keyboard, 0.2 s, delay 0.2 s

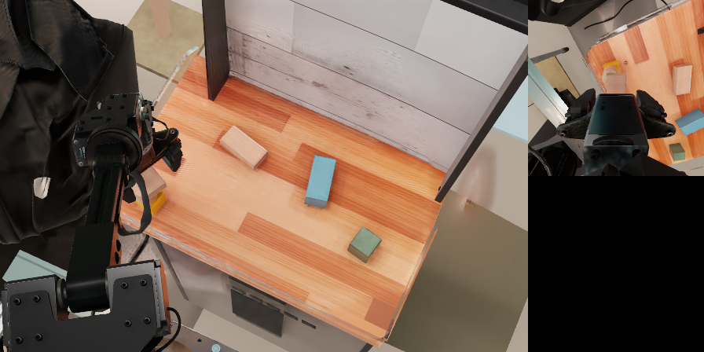R -135 781 311, 0 100 1, 77 0 64, 56. Camera 887, 0 93 37, 100 0 0

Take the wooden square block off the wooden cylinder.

> f1 s1
